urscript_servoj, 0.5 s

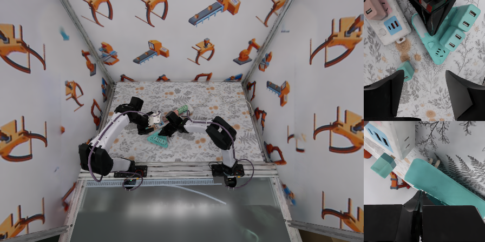R joints 53 113 68 -6 -16 102, 237 129 52, 15 64 -75, -64 -51 -57, 0. L joints -17 77 65 -64 23 68, 239 195 137, 10 -46 -88, -99 -9 -7, 69. Camera -160 -4 943, 48 -2 -87, -2 -100 1
servoj([0.9209, 1.9741, 1.1940, -0.1103, -0.2789, 1.7780]) # right
rq_move(255) # right
servoj([-0.2886, 1.3388, 1.1286, -1.1095, 0.4001, 1.1839]) # left
rq_move(71) # left

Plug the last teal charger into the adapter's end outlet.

servoj([0.9212, 1.9786, 1.1896, -0.1224, -0.2765, 1.7759]) # right
servoj([-0.1121, 1.4718, 1.1934, -1.0143, 0.3654, 0.9325]) # left
rq_move(70) # left
